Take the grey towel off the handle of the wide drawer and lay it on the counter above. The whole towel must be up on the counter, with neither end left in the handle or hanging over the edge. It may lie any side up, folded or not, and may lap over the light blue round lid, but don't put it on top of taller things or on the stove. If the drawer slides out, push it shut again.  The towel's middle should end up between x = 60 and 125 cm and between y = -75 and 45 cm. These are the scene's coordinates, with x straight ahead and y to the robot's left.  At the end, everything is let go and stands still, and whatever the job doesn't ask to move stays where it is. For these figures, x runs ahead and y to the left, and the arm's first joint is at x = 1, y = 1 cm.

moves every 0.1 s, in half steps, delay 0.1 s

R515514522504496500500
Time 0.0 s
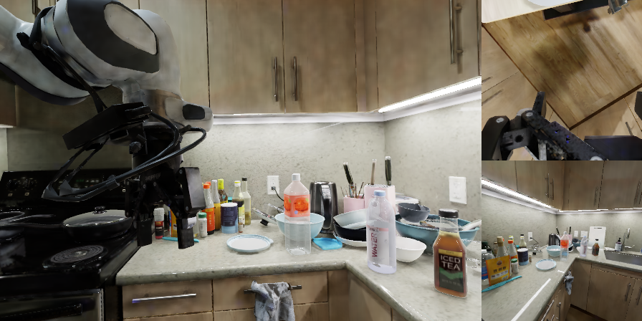C500 R473529332510598486418517554088e411443238

R529528546507490499500
R542542565511486501500
R535540552508488502500
R540542555506488501500
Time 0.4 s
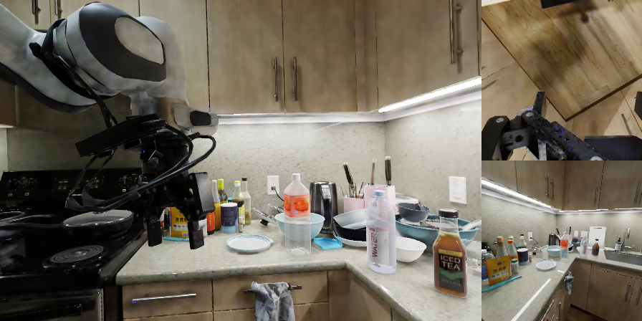C500 R477533339511599491416514552088e413440243

R544542561509486500500
R550542571511484501500
R542532556506486501500
R543532558506486501500
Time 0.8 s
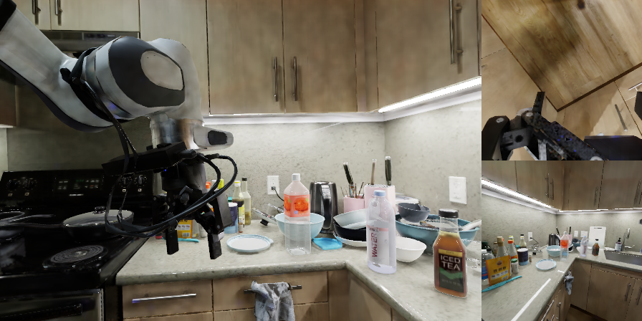C500 R482540348511599497413511548088e419436251

R547532568507484499500
R551538577510482499500
R544530561507486499500
R544534564507486499500
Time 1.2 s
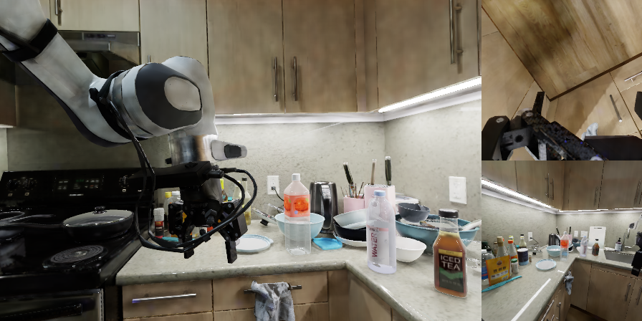C500 R488545356511599503410509543088e425433260

R546536569509484500500
R550540578511482501500
R540532564508486502500
R544536566508488502500
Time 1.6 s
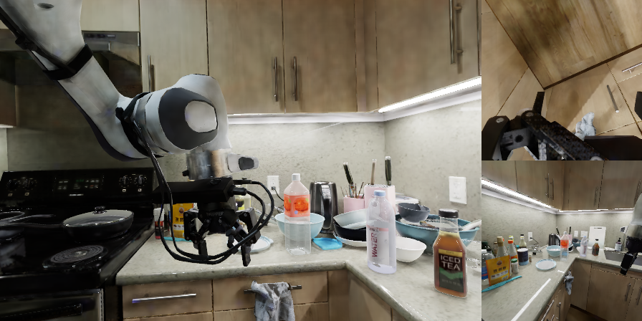C500 R494550365511599508407507537088e431431269

R545538571511486501500
R549542580511484501500
R542534565509486500500
R544538568509486500500
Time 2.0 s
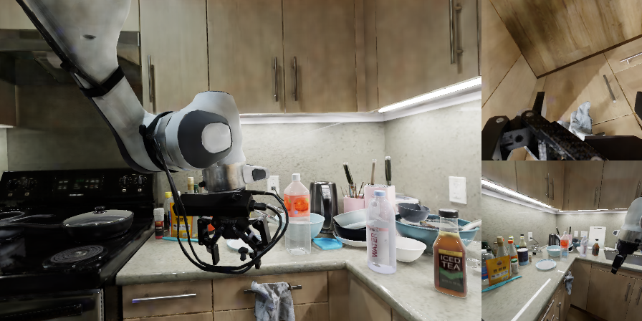C500 R499555374510598514405505532088e437431279

R546540574509486500500
R551542581512484500500
R544536566509488500500
R547538568509486500500
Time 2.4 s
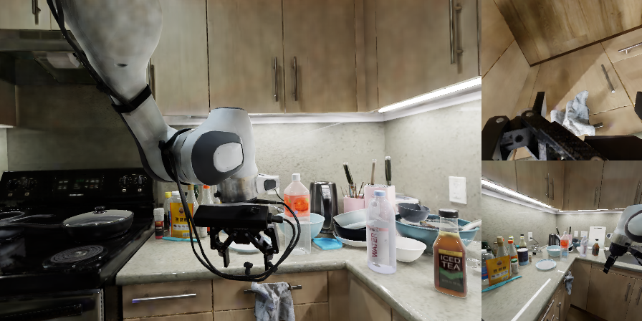C500 R504560382509598520404503527088e442433289

R550540571510486499500
R555544579513484498500
R544536564508486498500
R544540568508486498500
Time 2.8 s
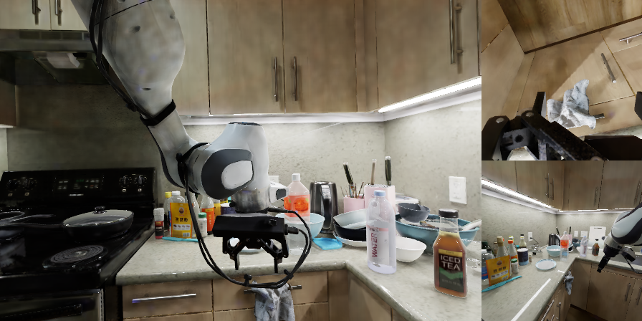C500 R510566391507596526402501520088e448437300

R548542575510486499500
R553544582513484498500
R547538568510488499500
R549542569510486499500
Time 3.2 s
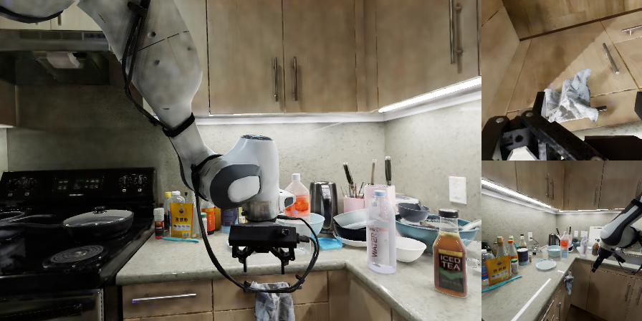C500 R514570399505595530401501515088e452441308

R550542574512486500500
R555546581514484499500
R547538568512488500500
R546542569512488500500
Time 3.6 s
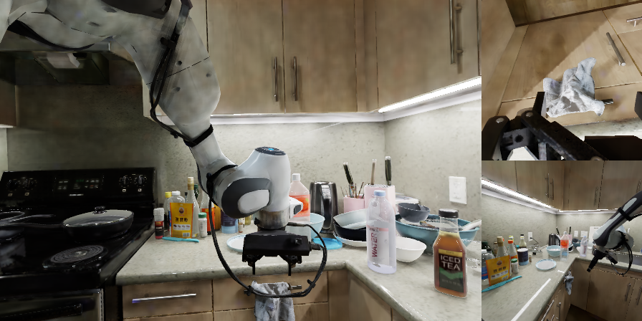C500 R521577409503593535400500508088e459447316

R545546576513486498500
R544548584514484499500
R543556591514484499500
R540558589516486500500
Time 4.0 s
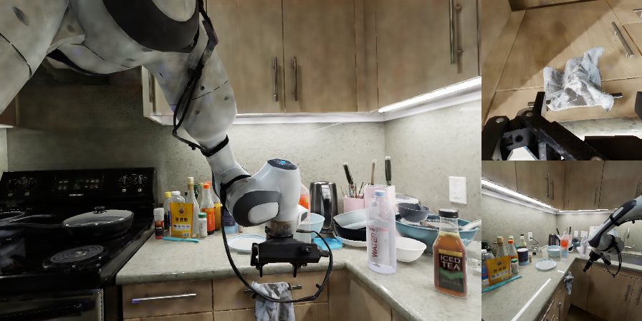C500 R525582417501592539400500502088e465454321

R535556584514488499500
R528544564513490498500
R522538556512492500500
R514530549510492499500
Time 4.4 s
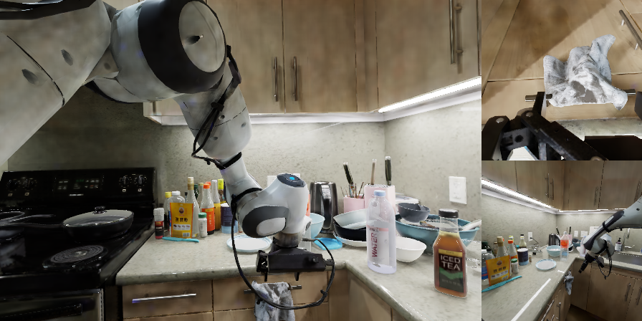C500 R528590427498590544400500495088e472463327

R511526545510494499500
R510522540508494498500
R508520534507496499500
R508518530507496499500
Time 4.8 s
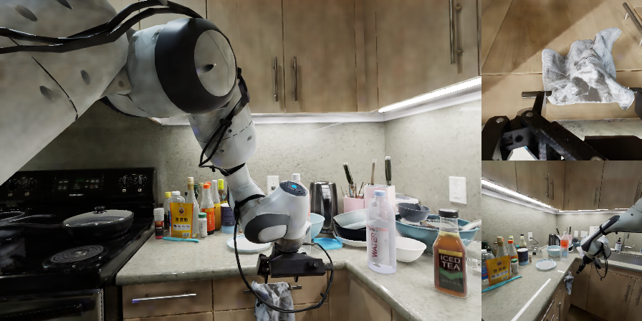C500 R528593432497589546400500493088e475468329

R509516525507496499500
R510516524507496499500
R508516523507496499500
R509514521505498498500
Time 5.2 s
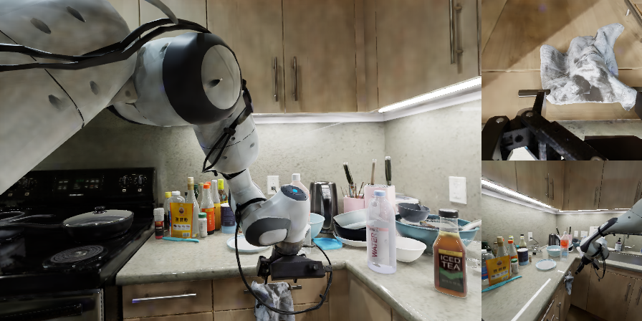C500 R528595434495588548400500491088e476470330

R507510516
R507506513
R506504510
R507502508
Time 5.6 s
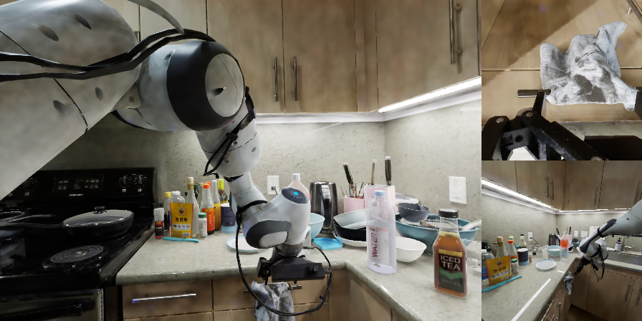C500 R528596436495587548400500491088e477472330

R507502508
R506504506
R504504505
hold
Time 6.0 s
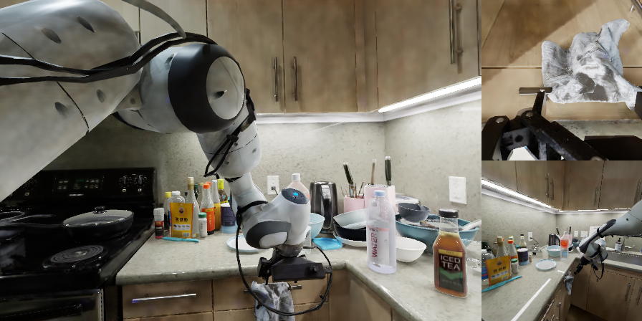C500 R529596437496587549400501490088e477473330

hold
hold
hold
hold
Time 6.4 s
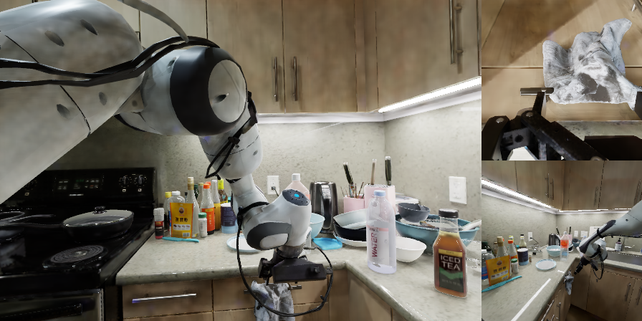C500 R529597437496587550400501490088e478474331

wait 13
R490526506
R479552513
R472574521
R474584529
R481580533
R491568536
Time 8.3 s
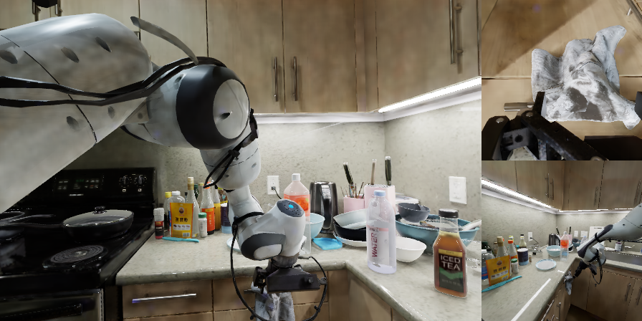C500 R525605438495587549400499490088e478478333

R497554535
R502542533
R504534530
R505528528
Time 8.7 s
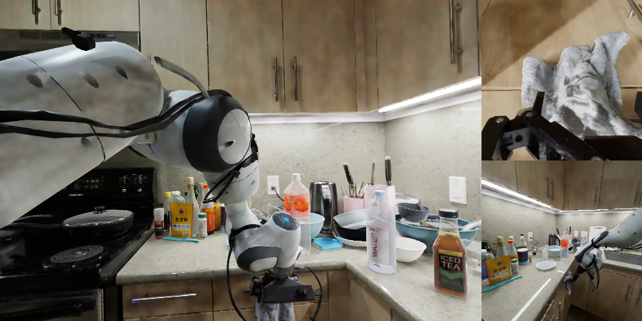C500 R523613441495587549400499490088e479485336

R506526526
R505526524
R504526521
R504526521
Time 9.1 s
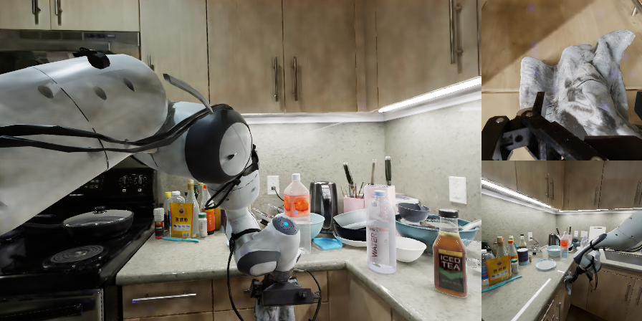C500 R523616443495587549400499490088e479489338

R504522518
R506518515499500497460
R505512512499500497460
R506510510499500497460
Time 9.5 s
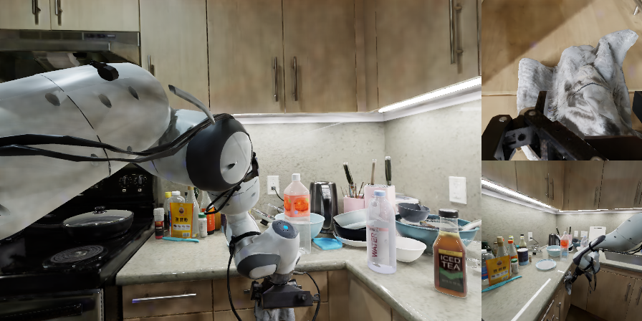C500 R522618445494587550400499490075e479491338

R507508508499500497460
R505508507499500497460
R503508506499500497460
R503508504499500497460
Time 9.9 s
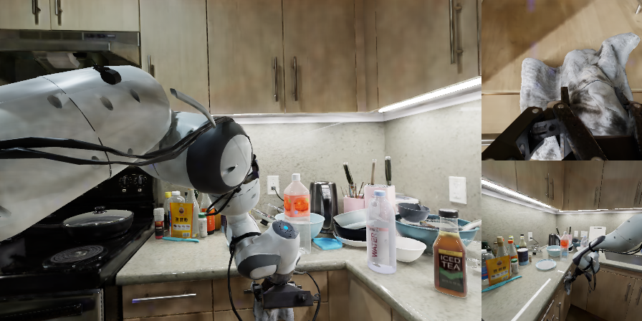C500 R523618445495586550401500490040e479491339

R503504502498500499465
R506500501498502499475
R509498500500502500484
R509498500500502500486
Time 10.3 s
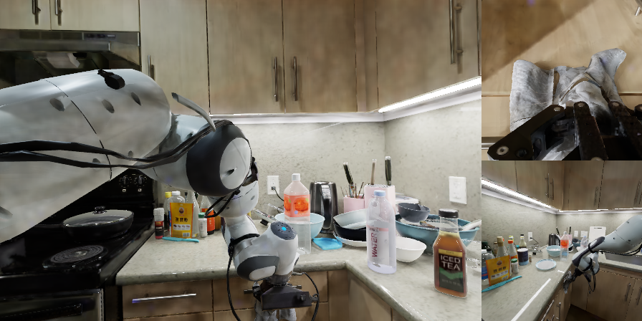C500 R522619446495587549401500489014e479492339

R509498500500502500486
R509498500500502500486
R509498500
R509498500
R509498500
R509498500
R509498500
R509498500
R509498500
R509498500
R509498500
R509498500
R509498500
R509498500
R509472491
R512446484
R511416476
R513390468
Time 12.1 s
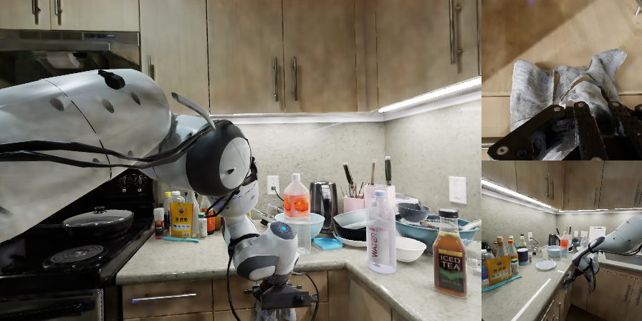C500 R522619445495587549401500490014e478490339

R513362464
R514346459
R509338455
R509332452
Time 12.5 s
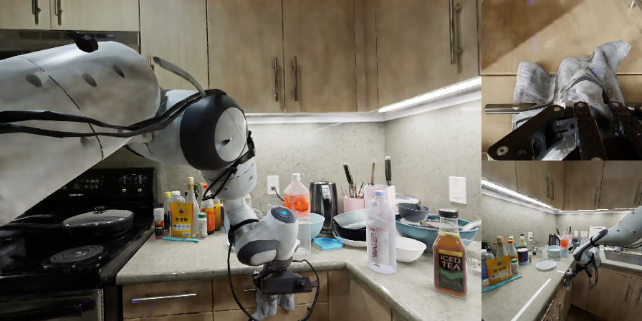C500 R523607443495587549401500490014e477481336

R505350462
R498332467
R489326466
R490362469
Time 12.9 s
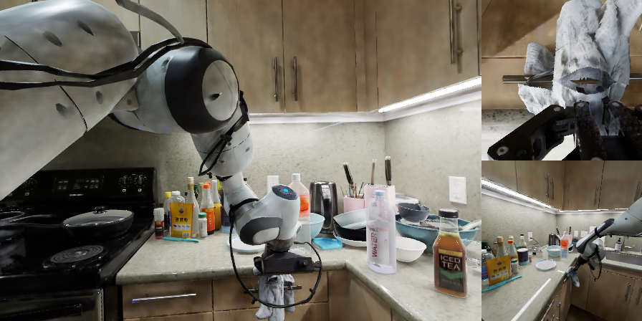C500 R523592441495587549400500490014e474471331

R477356467
R464358462
R445354460
R428348457495496502490
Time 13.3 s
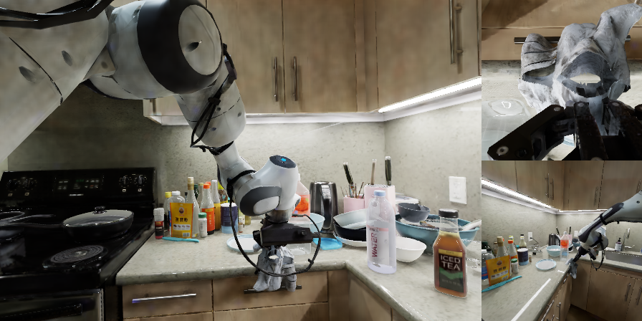C500 R523571443497586552400502492014e469460325

R408350455494496503490
R399354455494496503490
R419404452492496502490
R441450451492496502490
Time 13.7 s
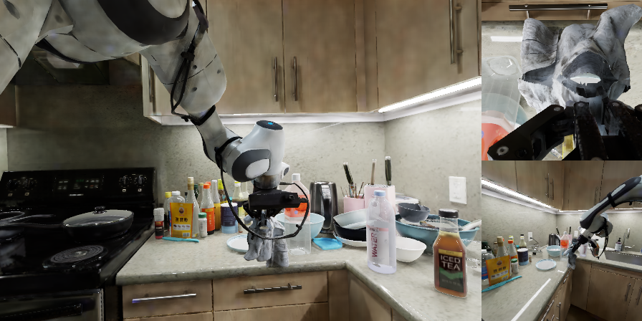C500 R515548444497585553400502491014e461449318

R464492450491498504490
R475512454491498504490
R480516459494496503490
R478510465494496503490
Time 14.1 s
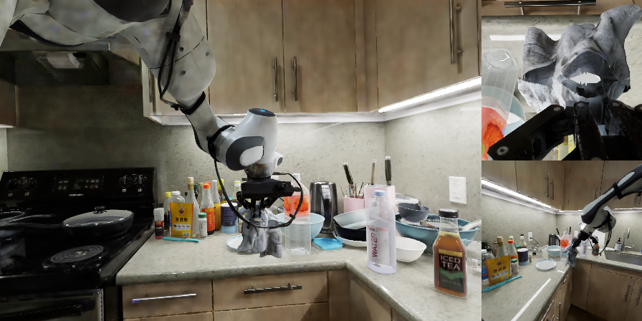C500 R512543442497586552400502492014e457446315

R479502472496496503490
R484494480
R490492485
R495494493
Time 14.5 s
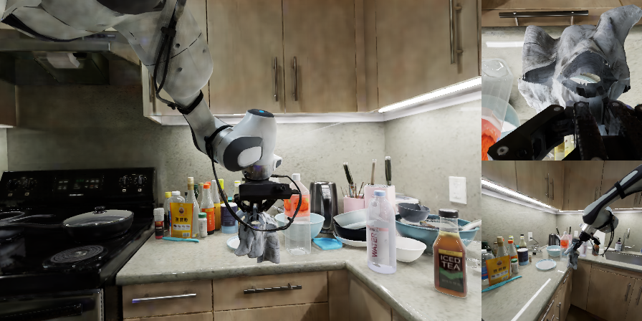C500 R509544438496587549400500491014e456444313

hold
R503502504
R504504505
R503504506
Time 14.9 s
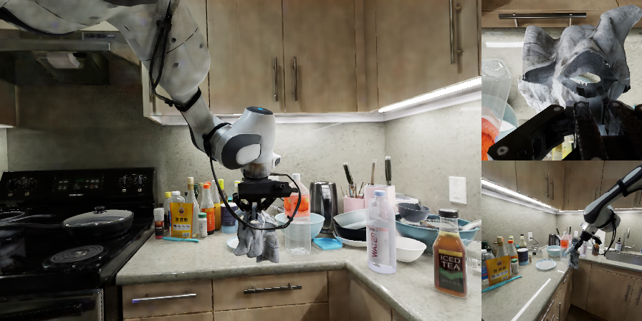C500 R509543437496587549400501490014e455444312

R501502507
R500502509
R500502509
R500502509
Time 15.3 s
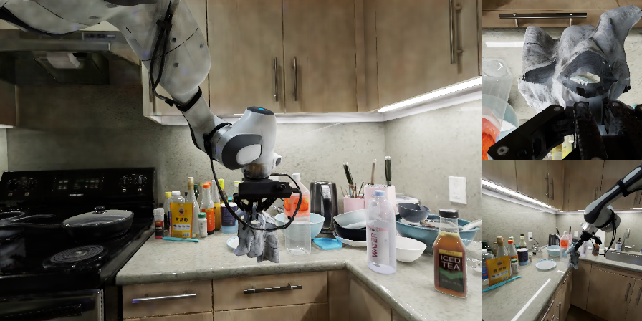C500 R509543437496587550400501490014e455444312

R501502507
R503502506
R503500506
R505498507
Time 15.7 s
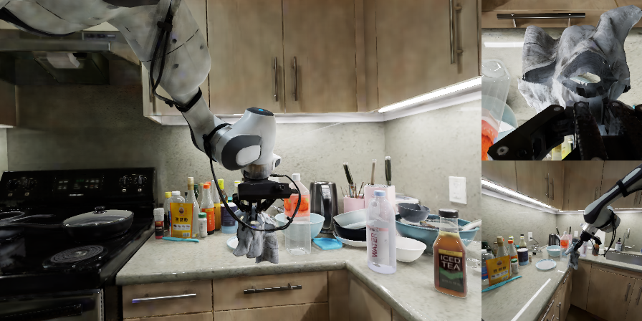C500 R508544437495587549401500490014e456444312

R503498506
R503498506
R503500504
hold
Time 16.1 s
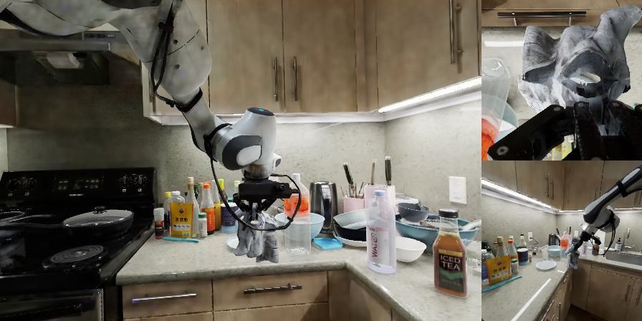C500 R509544438495587550400500490014e456444313

hold
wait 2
R471500507497500498490
R442502513494500499490
R418502520491500500490
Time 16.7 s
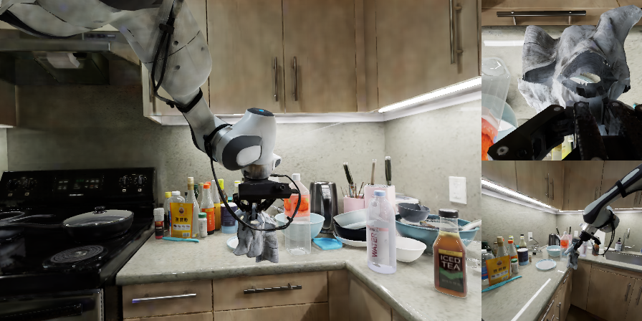C500 R507544439495587550401500489014e455444313

R425502515492502498490
R424502513490504497490
R424502508489504496490
R417502509489504496490
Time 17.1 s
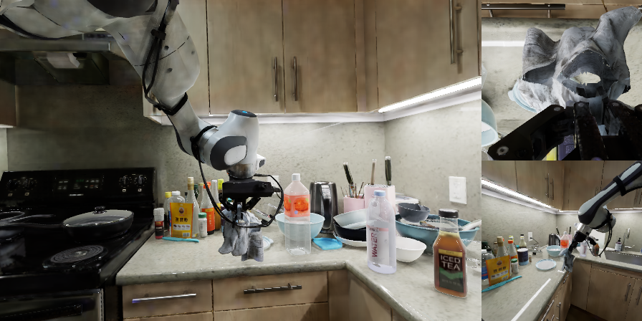C500 R496544443494588547401499488014e453444315

R435502502490504497490
R432504503490506497490
R431506505489506496490
R422508509487506495490
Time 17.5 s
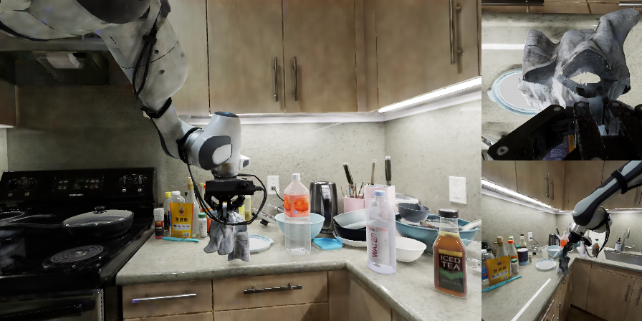C500 R483545447494590543401499488014e449444316

R441506504491504495490
R443514512490504497490
R448522519490504497490
R447528525490506497490
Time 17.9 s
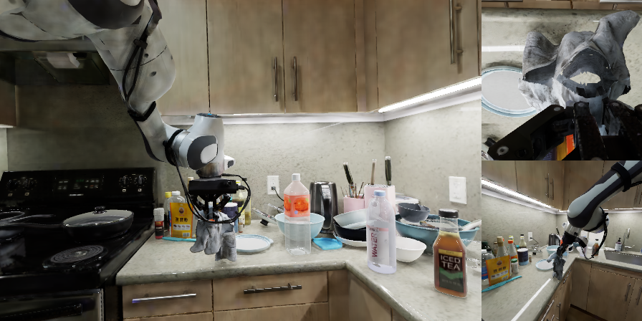C500 R472546449494591541401499488014e446445318

R446538543491504495490
R449544554493504496490
R460542555493504496490
R471544564495504497490
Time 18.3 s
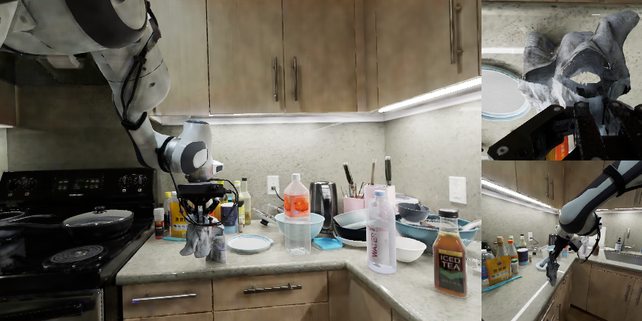C500 R462551456494592539401499488014e445449324

R478546572496504495490
R485542567496504495490
R489544574496504495490
R490546579496504495490
